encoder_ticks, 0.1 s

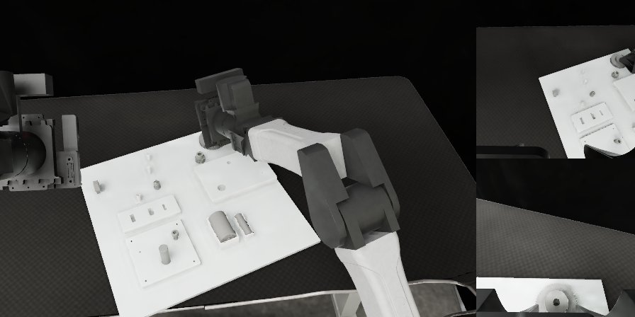R joints 23 140 109 3 0 0, 608 5 49, 82 34 -47, 38 -92 0, 45. L joints 1 73 71 -41 1 1, 341 255 213, 74 0 -68, -1 -100 0, 74. Camera -114 1 711, 69 -4 -72, -6 -100 0
2309,3642,3291,2083,2050,2049,45,2058,2881,2860,1586,2054,2060,74

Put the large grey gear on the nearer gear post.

2308,3685,3360,2056,2043,2048,45,2058,2881,2860,1586,2054,2060,74
